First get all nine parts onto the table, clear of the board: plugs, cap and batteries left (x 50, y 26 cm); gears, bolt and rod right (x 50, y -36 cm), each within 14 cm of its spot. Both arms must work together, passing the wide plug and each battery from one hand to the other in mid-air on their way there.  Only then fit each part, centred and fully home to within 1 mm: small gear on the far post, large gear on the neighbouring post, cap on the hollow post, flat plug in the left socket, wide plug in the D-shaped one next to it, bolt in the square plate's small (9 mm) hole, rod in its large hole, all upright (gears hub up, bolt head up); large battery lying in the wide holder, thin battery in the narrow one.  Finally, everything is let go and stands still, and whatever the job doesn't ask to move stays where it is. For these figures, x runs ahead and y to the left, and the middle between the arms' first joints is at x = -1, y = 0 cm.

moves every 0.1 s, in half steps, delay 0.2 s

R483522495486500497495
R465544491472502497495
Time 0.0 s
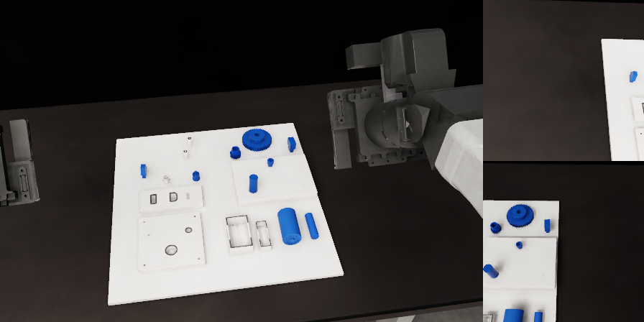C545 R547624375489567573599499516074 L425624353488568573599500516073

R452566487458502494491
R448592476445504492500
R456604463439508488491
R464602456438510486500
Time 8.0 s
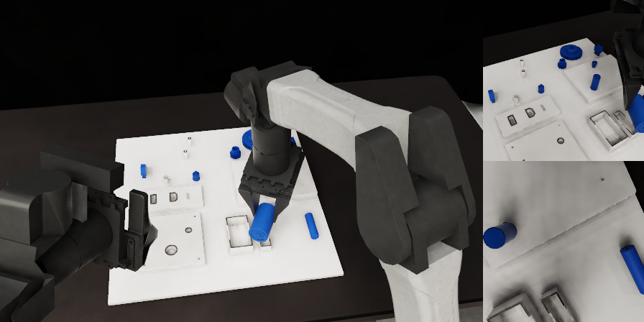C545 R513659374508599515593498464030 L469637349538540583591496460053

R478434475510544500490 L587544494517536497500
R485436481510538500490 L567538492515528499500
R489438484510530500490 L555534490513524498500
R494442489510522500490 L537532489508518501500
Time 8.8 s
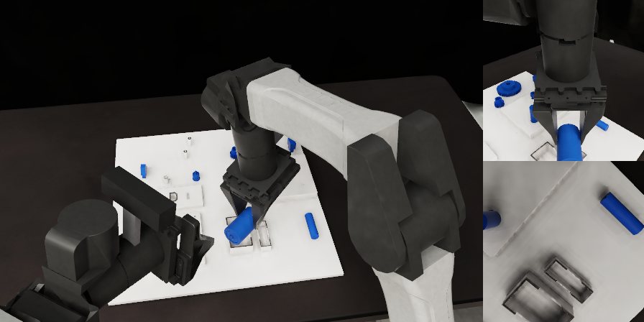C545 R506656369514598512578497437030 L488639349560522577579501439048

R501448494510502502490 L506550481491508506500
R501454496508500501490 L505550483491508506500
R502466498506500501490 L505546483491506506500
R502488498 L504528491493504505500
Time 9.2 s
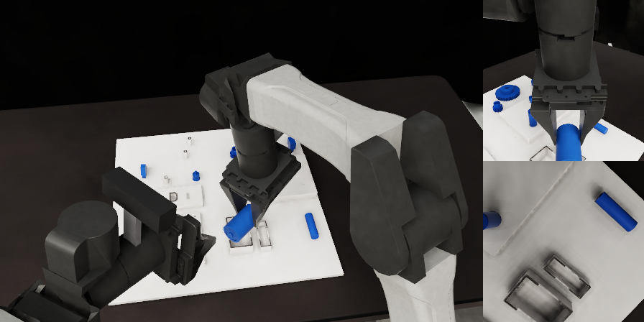C545 R506652368514598514576498435030 L489640349561521576578502437048

R503506496 L503508496
R501512496
R500512498
R500512498
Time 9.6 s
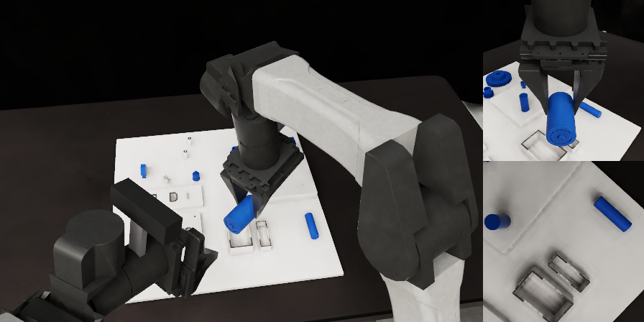C545 R506648368514598517576501435030 L489645347562525574576501435048

R500510498
R500510498
R500510498
R500510498
R500510498
R500510498
R500510500
R500508500
R500506502
R500506502
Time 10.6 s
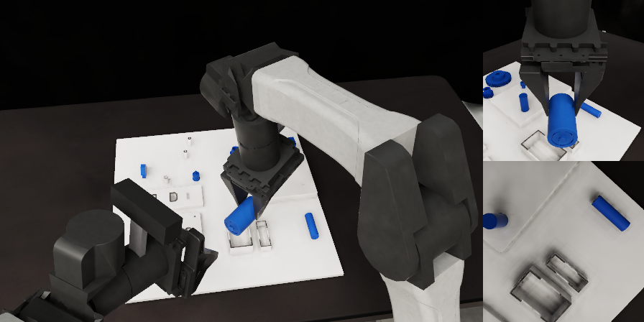C545 R507648368514598517576500435030 L489645347562525574576501435048

R500506502
R498504502
hold
hold
hold
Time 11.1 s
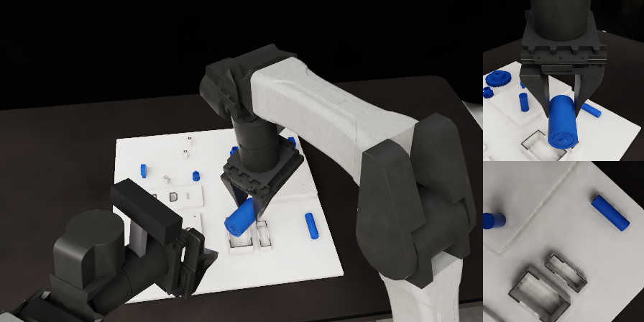C545 R507649368515598516576499435030 L489645347562525574576501435048

hold
L520496522500498502500
L539494542497496504500
L547490554499494504500
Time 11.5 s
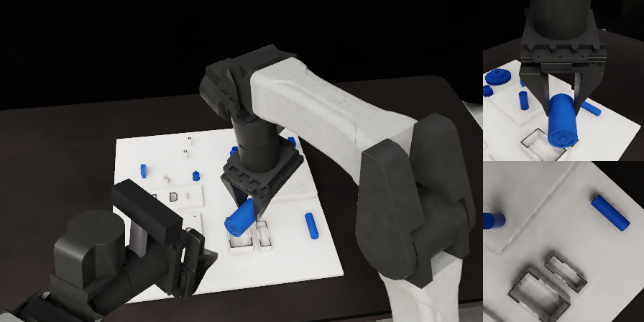C545 R507649368515598516576499435030 L489645347562526574576501435048

L541488551502492500500
L528494546504492499500
L523496541505492497500
L518488532507494495500
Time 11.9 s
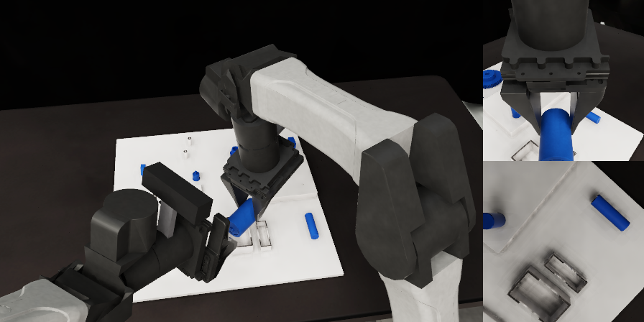C545 R507649368515598516576499435030 L496647354562531572575501434048

L521476530512494492500
L522466533514494490500
L524466535514494490500
L522470533512494492500
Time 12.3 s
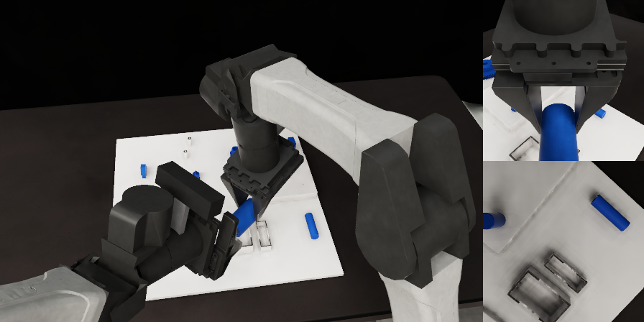C545 R507649368515598516576499435030 L498651356561534572576501435048

L518468526512494492500
L516470525512496492500
L518472526510496492500
L518472526510496492500
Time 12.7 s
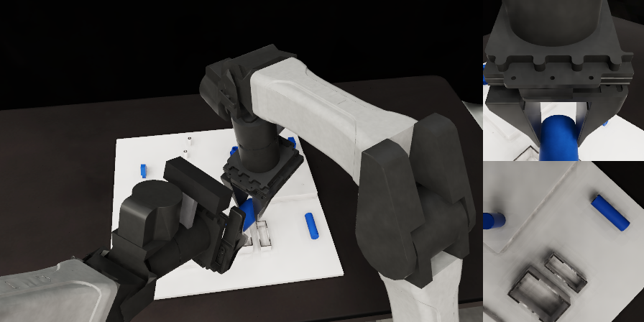C545 R507649368515598516576499435030 L500651359560534572576502435048

L516472523510496492500
L513470519512496490500
L511470516512496490500
L511470516510496492500
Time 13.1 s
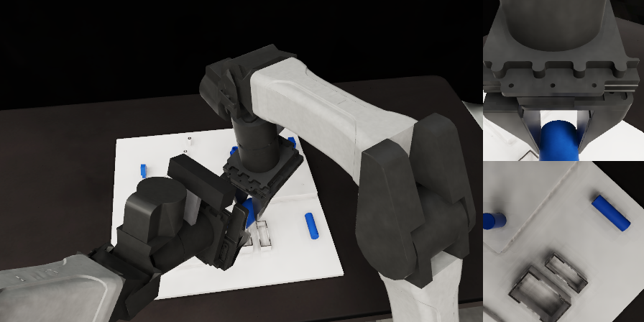C545 R507649368515598516576499435030 L501651360560534572576502435048

L510472514510496492500
L508474514510496492500
L508476512507496493500
L506482509505496495500
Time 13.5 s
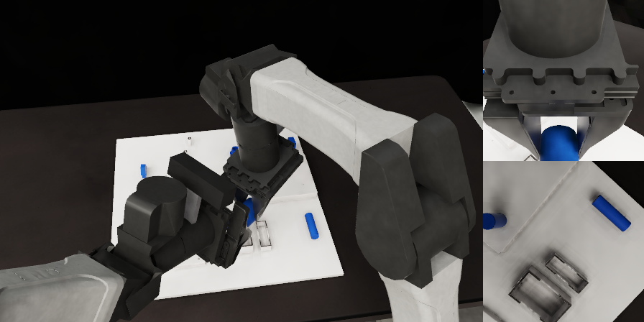C545 R507649368515598516576499435030 L501650361561532573576502435048

L503490505
L502496502
hold
L498504500
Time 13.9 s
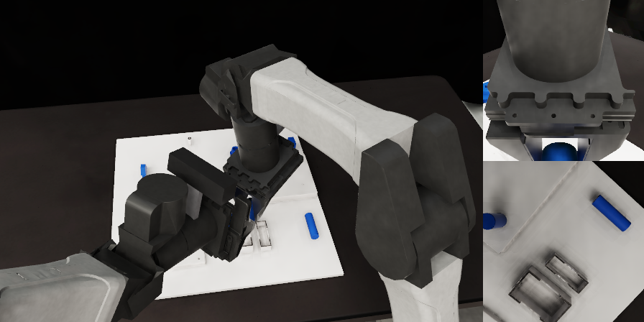C545 R507649368515598516576499435030 L502648362560528575577502437048

L498504498
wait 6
L498502500500500500490
L498500502500500500490
L498500502500500500460
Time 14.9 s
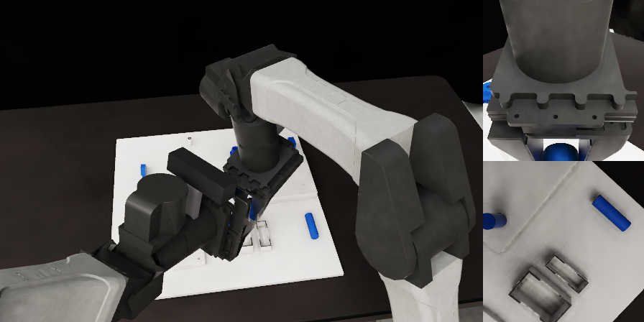C545 R507649368515598516576499435030 L502647363560527575578502437047

L498500502500500500466
L498500502500500500471
L500500502500500500472
L500500500500500500472
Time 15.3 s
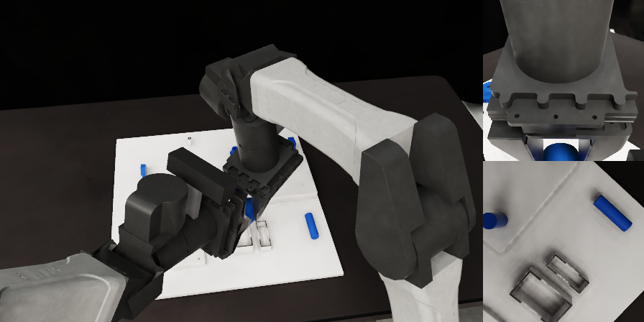C545 R506649368514598516576500435030 L502647363560528575578502437029

L500500502500500500472
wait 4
R500500500500500500518 L500500500
R500500502500500500518 L502500498
R500500500500500500517
hold
hold
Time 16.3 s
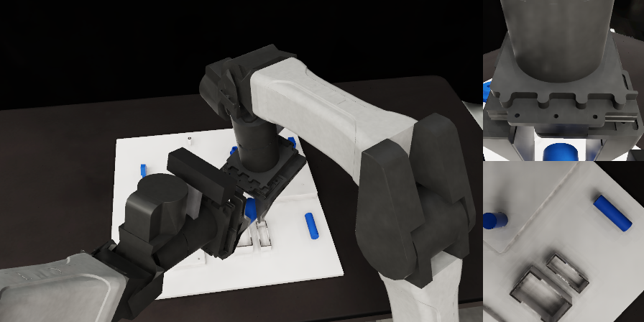C545 R506649368514598516576500435047 L502648363560528575578502438029

hold
R505490505 L495498495
R510480510 L488498490
R526464525 L475500471
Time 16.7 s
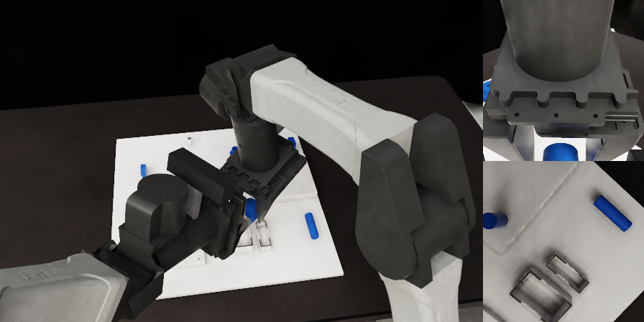C545 R506649368514598516576500435047 L502648363560528575578502438029

R545454533 L462500454
R559466534496492497500 L435502457500494500490
R572484526493482495500 L415502474500488500490
R570502507489474492500 L412506489500486500490
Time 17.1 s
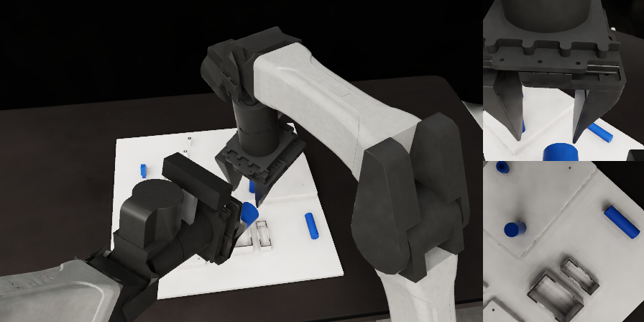C545 R507643373511597520576504435047 L500648360559528576579502438029

R556510494489468494500 L414516504498482502490
R547514487491466494500 L420522511498482502490
R542520484493464497500 L419520521498480502490
R533512488498474500500 L441516511500486500490
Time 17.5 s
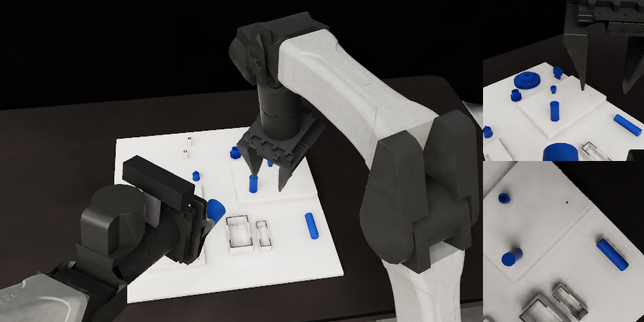C545 R514642378512597520581503441047 L488647361552526581584502446029

R531500498504474503500 L442518515500486500490
R532490502509472504500 L439522521500484500490
R535488500511468504500 L423524532500478500490
R539490499509466504494 L416524537500476500490
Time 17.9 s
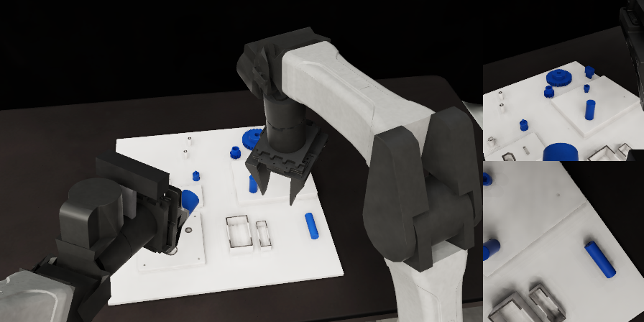C545 R519648375512598514589496454047 L477647366542526587590502456029

R538492501509466504494 L417518539502476500490
R536496501509466506500 L421508542504476499490
R538498501509466504500 L420500548506474499490
R537496499509464504500 L420490554509474498490
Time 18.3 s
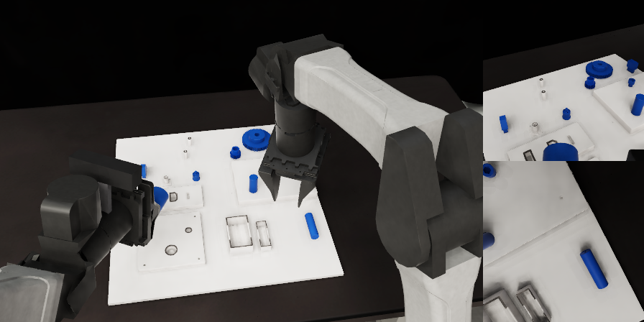C545 R523650374509598516595497468039 L464653372530529591595502468029

R536496501509464504500 L418482556511472498490
R536496501509464504500 L414482557511470498490
R536498501509464504500 L412486555511470498490
R537498499509464504500 L412490555511468498490
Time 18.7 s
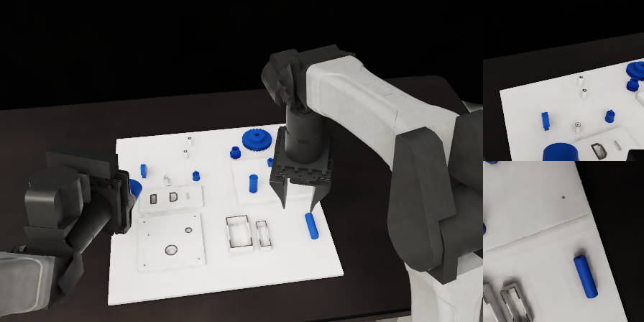C545 R527652373506598517598497483040 L453655379519530594598501480029

R535496498509466504500 L411500552508468500490
R533494500509470504500 L413506551508468500490
R530494502509472504500 L416508547508470500490
R526492501509478504496 L434524534508476500490
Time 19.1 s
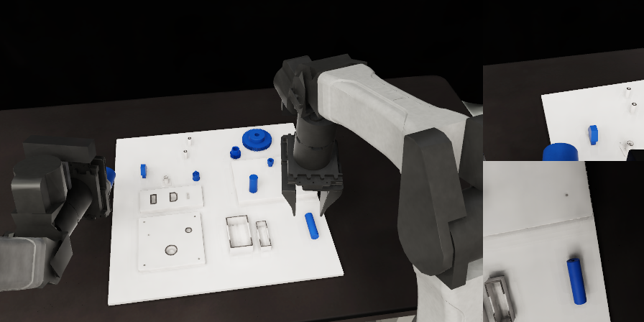C545 R531655373502599517600498498040 L441656388506529596600501494029

R522490500509482504500 L455532524508482500490
R520488502509486504500 L471538515508488500490
R518486501509490504500 L477532512508490500490
R518486501510492502500 L478520508510492500490
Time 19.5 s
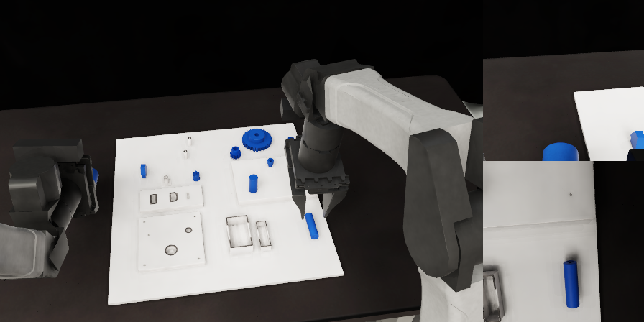C545 R533656373500599517600499508035 L433663392496529596600502503029

R516486499508494501500 L477506506510492500490
R516486499508494501500 L479504502510492500490
R516486499508496501500 L482506499508492500490
R516486499508496501500 L484514497506494499490
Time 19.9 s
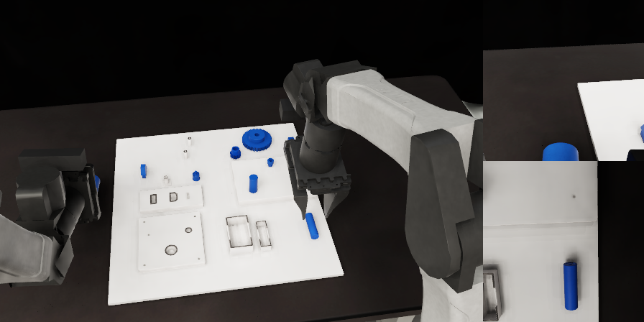C545 R533656373499598518599499512035 L432668394495528596600502504029

R515488499506498501500 L485520493502494498490
R508492501 L485524491502494498490
L486524489502494498490
R500504498 L486520489
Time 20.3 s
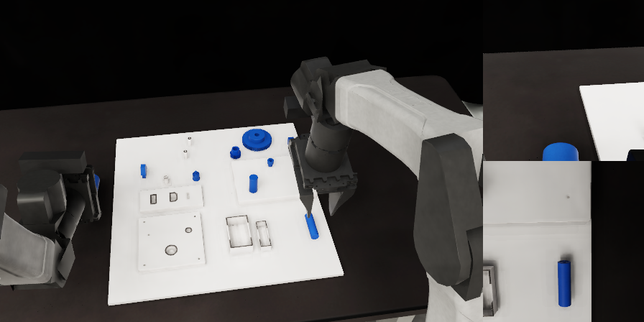C545 R535654373498598521599499513035 L432670395495526597600502505029

R500504498 L486514487
L487512485
L487512485
L487514485498494500490
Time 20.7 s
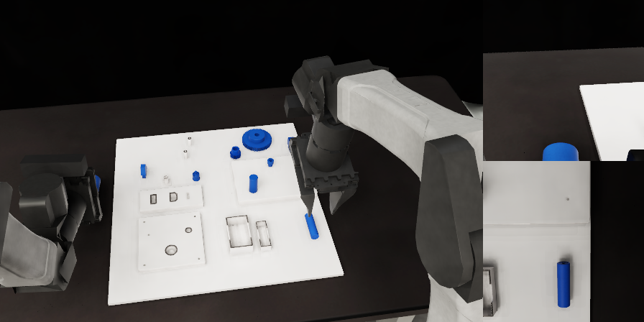C545 R536654373497598521599500514035 L432671396495524597600501505028

L487514485498494500490
L487514485
L490512488
L494512491
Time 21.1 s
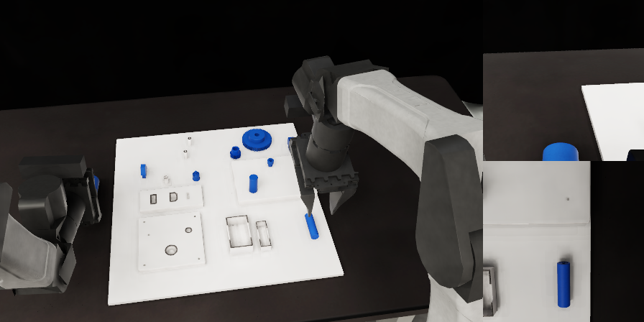C545 R536654373497598521599500514035 L431671395494523597600501506028

L497512493
L497512493
L499512494
L499512494
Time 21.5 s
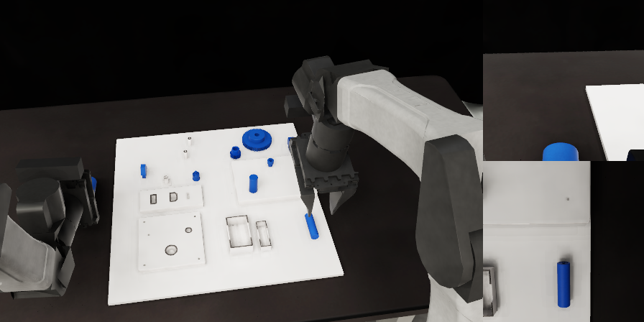C545 R536654373497598521599500514035 L430671395493523597600501507028

L499512496
L499512496
L499512496
L499512496
L499512496
L499512496
L499512496
L499510496
L499510496
R498520522 L501512496
R495538546 L501512496
R492548566 L501512496
R491534559 L501510496
R491530547509498504500 L501510496
R491526537511496504500 L501510496
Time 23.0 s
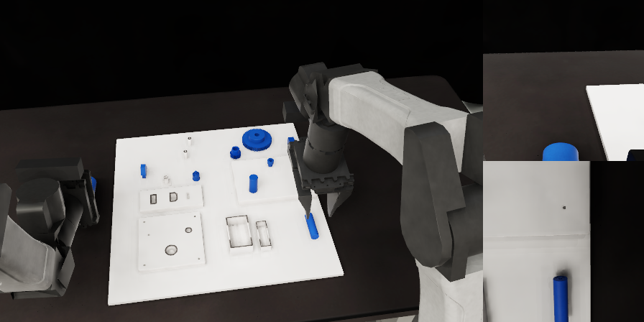C545 R536661377499599516599499512035 L430671395493523597600501507028

R490532533511496504500 L501510496
R493534525508496501500 L501510496
R495538515 L501510496
R498536512 L501510496
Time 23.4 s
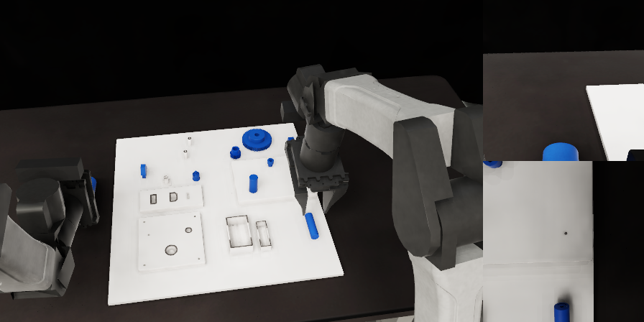C545 R535664381498598519599500512035 L430671395493523597600501507028

R498534510 L501510496
R498532510 L501510496
R498532510 L503510496
R499526508 L501510496
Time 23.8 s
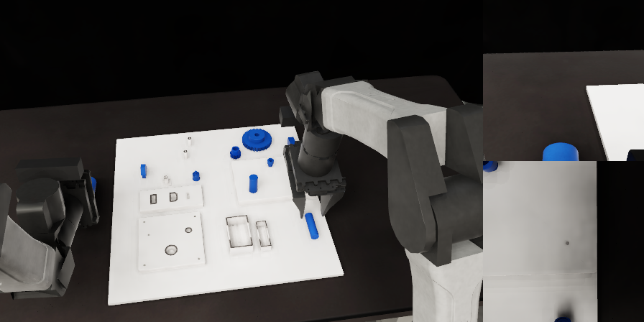C545 R534668382498598520599500512035 L430671395493523597600501507028

R499526506 L501510496
R499526506 L501510496
R499524504 L501510496
R499520504 L501510496
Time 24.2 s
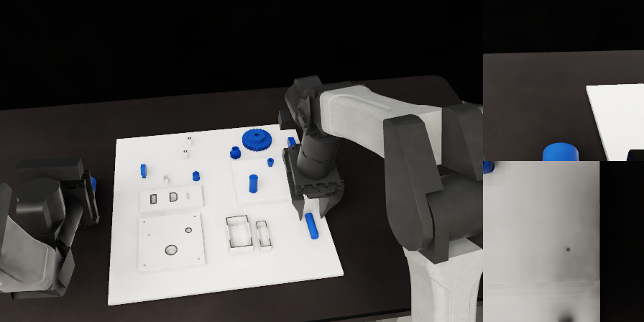C545 R534670383498598520599500512035 L430671395493523597600501507028

R500516502 L501510496
R500514502 L501510496
R500514502 L501508496
R500514502 L501508496
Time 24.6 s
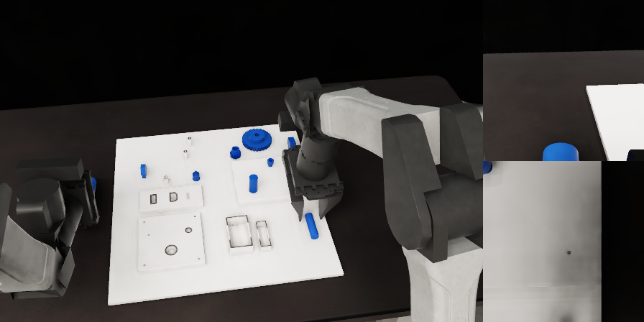C545 R534671383498598521599500512035 L430671395493523597600501507028

R500512500 L501510496
R500508502 L501508496
R500504502 L501508496
L501508496
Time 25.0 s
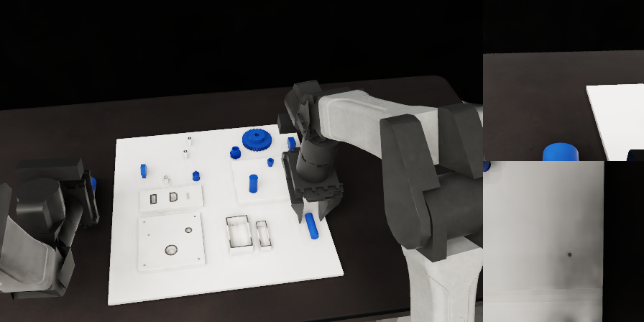C545 R534672383498598521599500513035 L430671395493523597600501507028

L501508496
L501508496
L501508496
R502500498500500500464 L500504498498500500519
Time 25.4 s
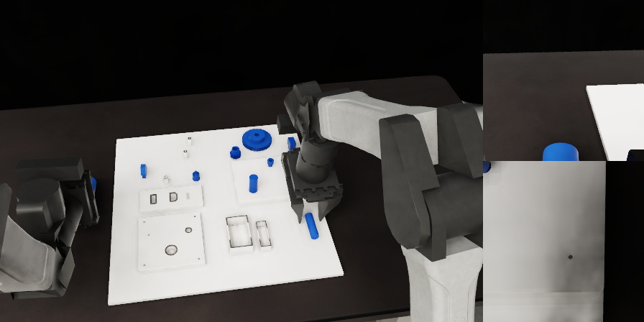C545 R534673384497598521599500514035 L430671395492523597600501507028

R502500500500500500464 L500500500500500500519
R502500500500500500478 L500500500500500500518
R502500500500500500488 L504468513512502500500
R502500500500500500488 L504454509512504500500
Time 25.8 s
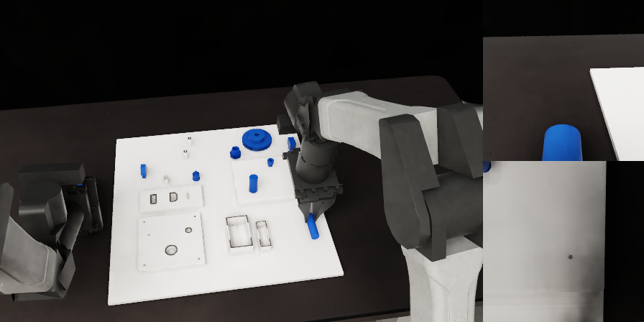C545 R534673384497598521599500514012 L430675393491528596600501509047

R502500500500500500488 L504446503512504500500
L505430493512504500500
L505416483512504500500
R502494500 L506398479514504501500
R502488500 L507380485520504502500
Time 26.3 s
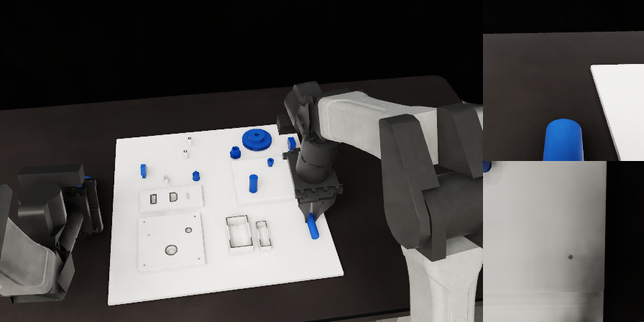C545 R534673384497598521599500514012 L430675392491529595600501509047

R500472500 L523344494526516501500
R500456500 L542310504533526500500
R491420494500510500490 L577306500541540500500
R481386490500520500490 L608320490545550498500
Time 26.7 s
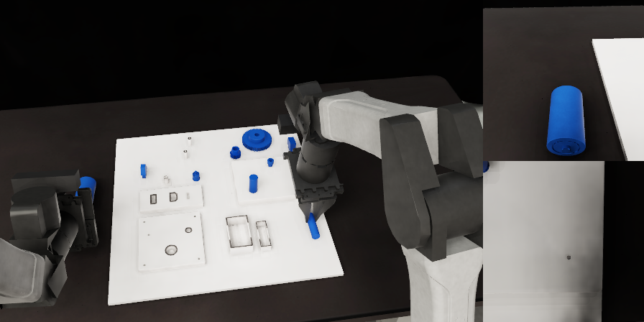C545 R534673384497598521599500514012 L430674381491542590600502509047

R465390479500532500490 L633352474541558498493
R456404465500544500490 L651374466537562497493
R447428449498548500490 L651372466540562495500
R443436446498552498490 L648360469546560493500
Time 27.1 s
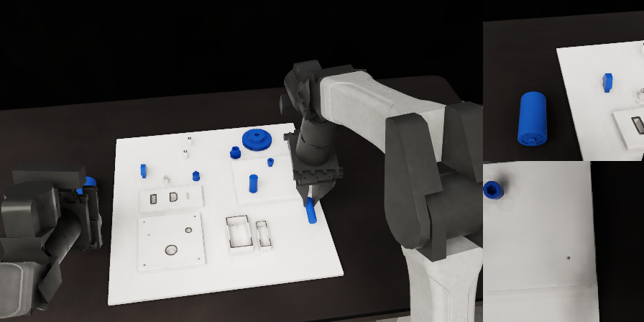C545 R532664385498598522600501505012 L441665372504543590600501495039

R443434455502556498490 L646356469549560491495
R446430461506558499490 L647356467547558489495
R448430466508558500490 L648360463545558486494
R448430466508558500490 L648362461544558484500
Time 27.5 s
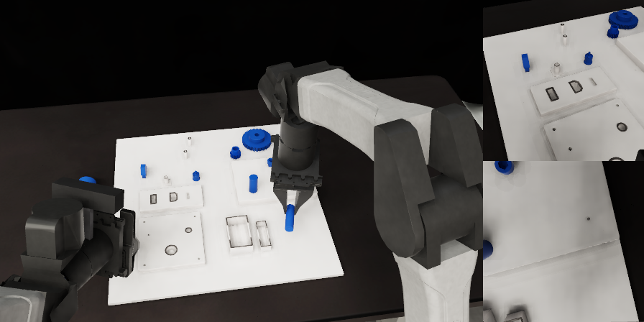C545 R523661378503599517599500484012 L459663360526545586596500471035

R448430466509560498490 L635366465544552482500
R448430464509560498490 L622370470543548480500
R454436465509554498490 L599374482543540480500
R462442466507550497490 L585374492543534478500
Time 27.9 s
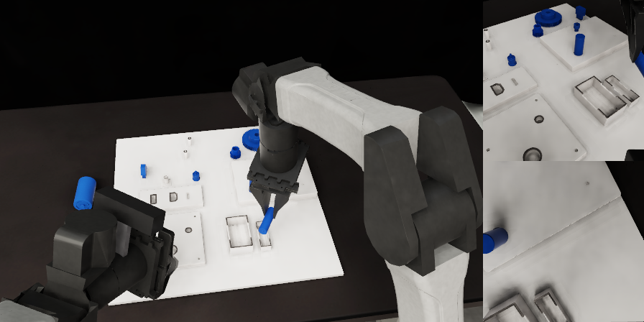C545 R514657374508598516592499461012 L476660350545545577587499450032

R475450473505542497490 L571372503543528476500
R481452480506534499490 L563370512544524474500
R489460484505526497490 L554370518544520474500
R493464484505518497490 L551368522546518474500
